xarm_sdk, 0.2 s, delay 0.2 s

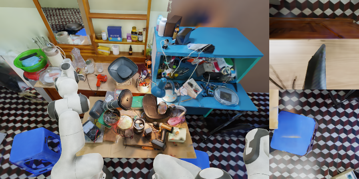R 71 -711 347, -1 0 -100, 6 -100 0, 23. L 767 559 199, 36 14 -92, -3 99 14, 27. Camera -112 -23 1149, 63 0 -78, 2 -100 2
right.set_servo_cartesian([71.3, -711.4, 346.8, -179.9, 0.4, 3.7])
right.set_gripper_position(251)
left.set_servo_cartesian([766.8, 558.6, 199.0, 171.3, 21.2, 178.6])
left.set_gripper_position(299)

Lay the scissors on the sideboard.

right.set_servo_cartesian([71.2, -711.4, 346.7, -179.9, 0.5, 3.6])
right.set_gripper_position(263)
left.set_servo_cartesian([807.2, 566.7, 157.7, 173.5, 24.0, 183.1])
left.set_gripper_position(257)
